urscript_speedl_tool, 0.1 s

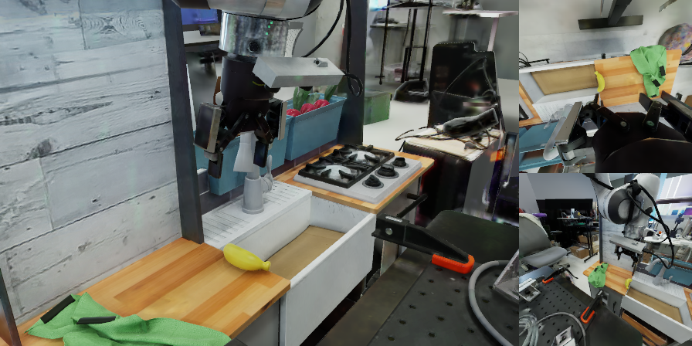R -31 244 600, -12 99 -2, -69 -10 -72, 85. Camera 434, 0 38 93, 100 0 0

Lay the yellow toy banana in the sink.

speedl(in_tool([0.010, -0.058, 0.181, 0.16, -0.03, -0.02]), a=5)
rq_move(0)
